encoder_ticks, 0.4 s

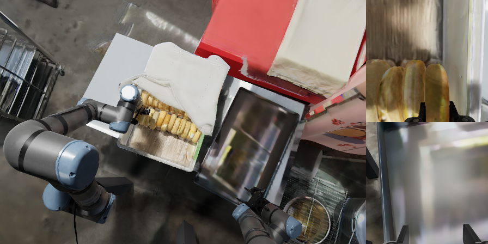R joints -101 -129 -131 -15 126 -97, 416 -358 48, 6 59 -81, 99 -10 -1, 63. L joints -74 -112 -128 -30 93 181, 466 314 114, -2 6 -100, -25 97 6, 27. Camera 321 -58 1346, 18 12 -98, 56 -83 0
895,586,559,1879,3480,943,63,1210,777,586,1707,3110,4111,27

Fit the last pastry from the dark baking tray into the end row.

895,586,559,1879,3480,943,62,1209,788,590,1694,3110,4110,31
